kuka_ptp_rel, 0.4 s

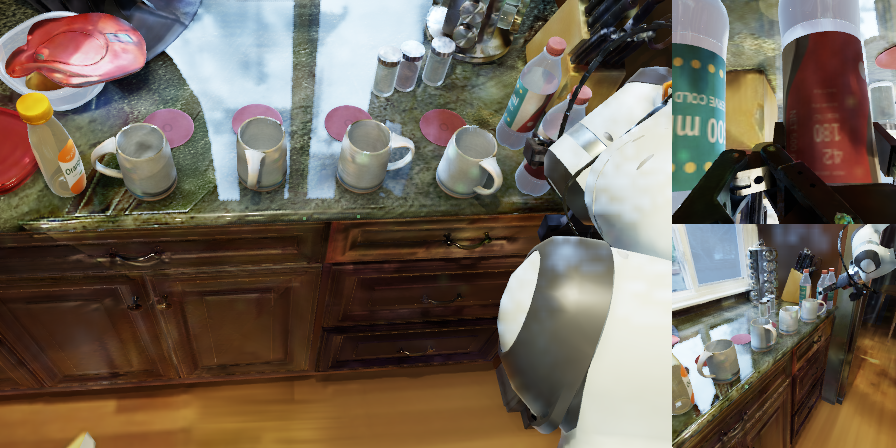R joints -21 8 6 -123 120 161 -132, 660 -174 339, 84 7 -53, -7 100 2, 62. Camera -27 197 1091, 54 -4 -84, 7 -99 9

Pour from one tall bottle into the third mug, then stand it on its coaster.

PTP_REL {A1 0.21, A2 -0.05, A3 -0.30, A4 -0.09, A5 -0.24, A6 -0.32, A7 0.12}
GRIP(21.2)
